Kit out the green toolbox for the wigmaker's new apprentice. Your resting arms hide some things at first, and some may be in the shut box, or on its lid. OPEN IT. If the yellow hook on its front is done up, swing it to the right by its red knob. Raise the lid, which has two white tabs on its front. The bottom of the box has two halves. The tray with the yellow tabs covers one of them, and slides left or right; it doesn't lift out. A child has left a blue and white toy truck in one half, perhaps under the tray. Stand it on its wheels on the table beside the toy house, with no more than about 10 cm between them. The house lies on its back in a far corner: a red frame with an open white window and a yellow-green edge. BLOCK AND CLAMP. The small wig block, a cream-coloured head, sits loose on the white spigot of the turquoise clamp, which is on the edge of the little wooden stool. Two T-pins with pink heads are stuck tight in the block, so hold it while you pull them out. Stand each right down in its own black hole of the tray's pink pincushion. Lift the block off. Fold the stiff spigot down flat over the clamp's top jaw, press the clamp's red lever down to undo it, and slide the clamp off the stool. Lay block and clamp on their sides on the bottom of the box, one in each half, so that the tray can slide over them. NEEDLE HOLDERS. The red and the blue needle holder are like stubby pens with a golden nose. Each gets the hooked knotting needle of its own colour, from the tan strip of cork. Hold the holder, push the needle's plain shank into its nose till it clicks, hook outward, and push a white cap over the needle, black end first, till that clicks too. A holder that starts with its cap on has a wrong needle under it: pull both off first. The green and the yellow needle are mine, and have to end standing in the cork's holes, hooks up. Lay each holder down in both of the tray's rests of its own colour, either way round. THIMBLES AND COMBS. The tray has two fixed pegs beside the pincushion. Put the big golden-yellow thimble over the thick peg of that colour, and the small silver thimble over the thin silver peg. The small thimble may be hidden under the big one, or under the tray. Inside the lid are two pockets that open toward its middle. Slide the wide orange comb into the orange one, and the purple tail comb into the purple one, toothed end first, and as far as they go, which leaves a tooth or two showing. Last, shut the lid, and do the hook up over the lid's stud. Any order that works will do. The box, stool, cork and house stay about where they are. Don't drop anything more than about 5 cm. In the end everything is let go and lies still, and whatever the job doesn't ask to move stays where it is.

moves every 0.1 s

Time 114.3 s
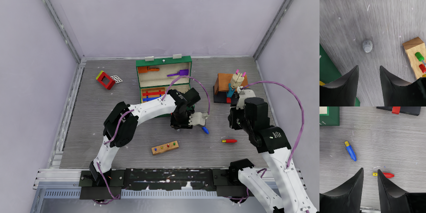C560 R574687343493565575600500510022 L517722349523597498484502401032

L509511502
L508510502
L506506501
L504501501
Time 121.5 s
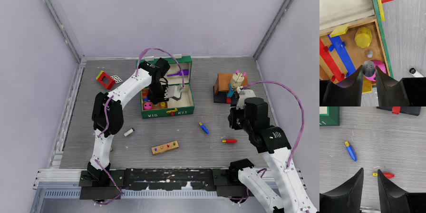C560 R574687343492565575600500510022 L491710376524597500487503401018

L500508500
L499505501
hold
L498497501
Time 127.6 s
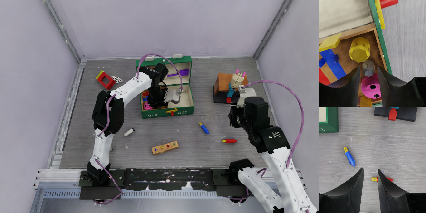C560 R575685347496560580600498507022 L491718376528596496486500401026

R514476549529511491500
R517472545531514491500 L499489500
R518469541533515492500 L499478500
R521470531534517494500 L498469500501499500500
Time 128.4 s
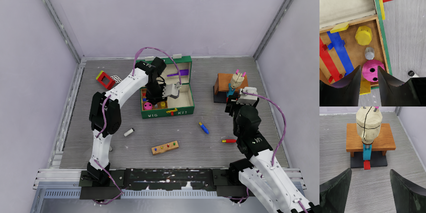C560 R584681362524514596597491477062 L487707376530595500494502400024

R515486514526516502512 L437430479512460497500
R508493519520513503508 L433434476514453495500
R504496522517510503500 L434442476515450494500
R499496523514507503500 L438458476514447492500
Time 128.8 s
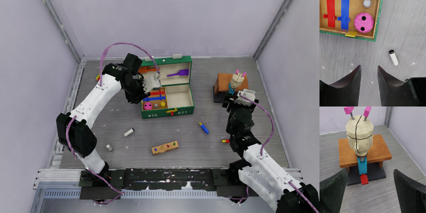C560 R586683369535501594594495465071 L467688366531592524535512407024

R496496523513505503500 L441468476514446490500
R494496522511503502500 L445480474515446487500
R493497520509502502500 L448485474516446485500
R495493514509501502500 L452492474518447483500
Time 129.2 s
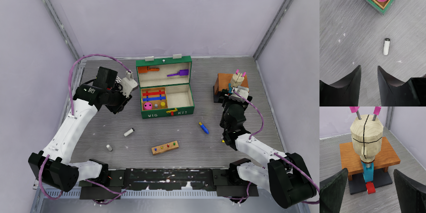C560 R585688376538498593593497462071 L451683353524585547575514436024

R496491509508501502500 L455496474520447481500
R497487504507501501500 L460503477519451481500
R498488502505501501500 L464507479518455481500
R499490500504501500500 L474503490515465485500
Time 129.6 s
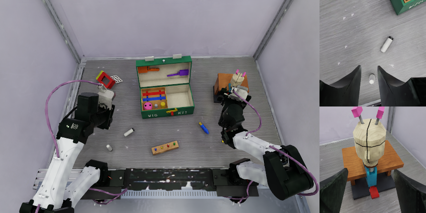C560 R584687378538494592592500462071 L440686340514573567597505475024

R499492500 L481500498512473489500
R499493501 L489496506508482494500
R498495501 L491495510506488497500
R498496501 L493494510505491499500
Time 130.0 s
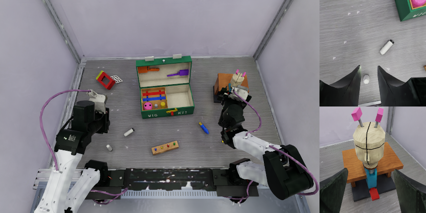C560 R584686378539493592592500461071 L438687338509569572599498489024

R499497501 L493494510506493500500
R500497501 L494494509505494500500
R500497500 L494494509505494501500
L495495507505495501500
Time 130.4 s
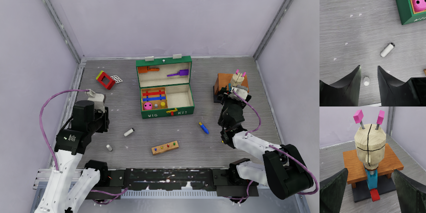C560 R584685378539492592592500461071 L437687339507567573600498492024

L496496505504496501500
L498498503
hold
hold
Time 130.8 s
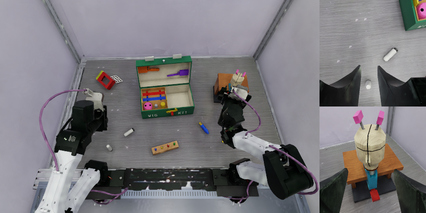C560 R584685378539492592592500461071 L436686340504565576600499496024

L502501499
L501501499
L501501499
L501501499
L501501499
L501501499
L501501499
L501501499
L501501499
R505500513500497500500 L501501499
R510499525500494499500
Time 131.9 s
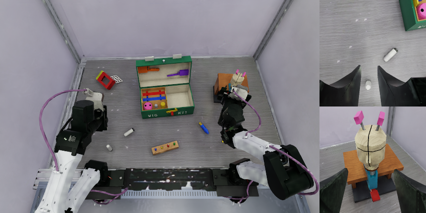C560 R584684379538492592592500461071 L436686340503565576600499496024

R511498530500495499500
R509502529499495500500
R500502522500494501500
R499501518500495501500
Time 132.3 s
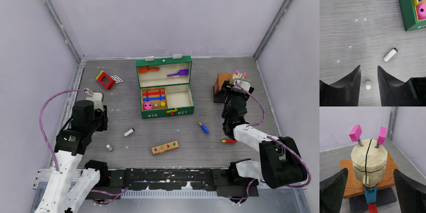C560 R588683387536492593593498464071 L436686340504565576600499496024

R501502513500497501500
R502502511
R502504508
R503504507
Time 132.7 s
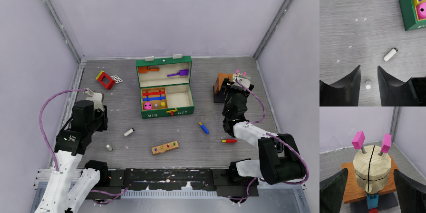C560 R588683389535492593594498465071 L436686340504565576600499496024

R503504505
R502504504
R502504504
R502504503
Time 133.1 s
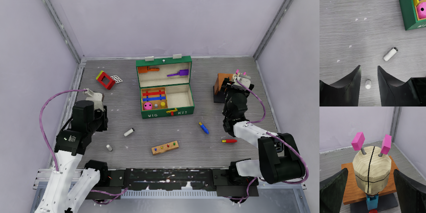C560 R588683390535492593594498465071 L436686340504565576600499496024

R502504503
R501503503
R500501502
hold
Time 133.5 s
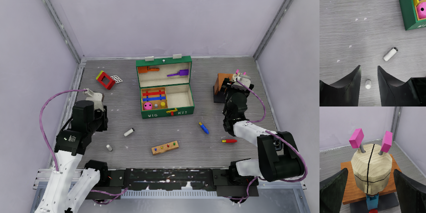C560 R588685390534493594594498466071 L436686340504565576600499496024

R500498500
R501497500
R501498500
R501498500
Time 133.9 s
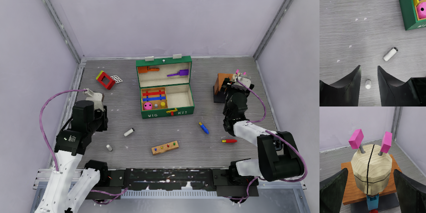C560 R588684390534493594594499466071 L436686340504565576600499496024

hold
hold
R500500500500500500460
R500500500500500500460
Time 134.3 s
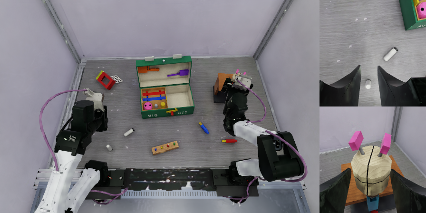C560 R589684390535492594594499465056 L436686340504565576600499496024

R500501500500500500460
R498501500500499500460
R498501500500499500460
R498501500500500500460
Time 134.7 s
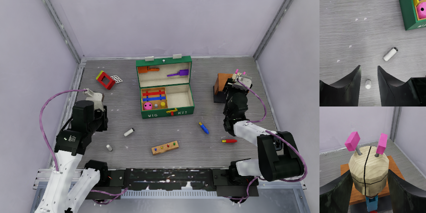C560 R589684390535492593594499465051 L436686340504565576600499496024

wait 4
R500492499501500500490
R500482498502500499490
R500473498503500499490
R500465498504500499490
R500459497504500499490
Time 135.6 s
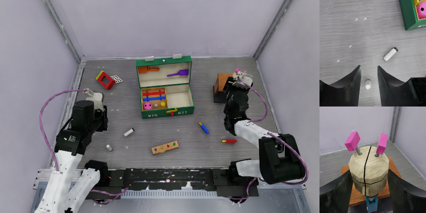C560 R589680390535492593594499465051 L436686340504565576600499496024

R500458497504500499490
R500466497503500499490
R499475497
R499487497
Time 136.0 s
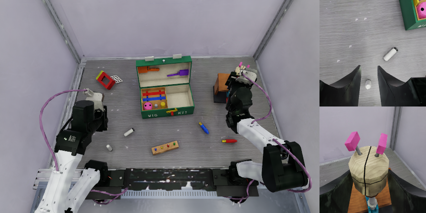C560 R589672391535489593594501465051 L436686340504565576600499496024

R500493497
R500491497
R500488497
R500487497
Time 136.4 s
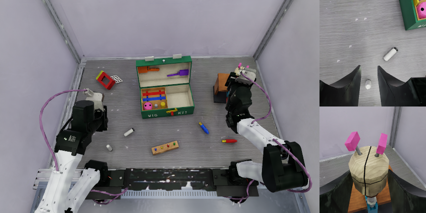C560 R589673391535491593594500465051 L436686340504565576600499496024

R500486497
R500487497503500499490
R500490498
R499496499
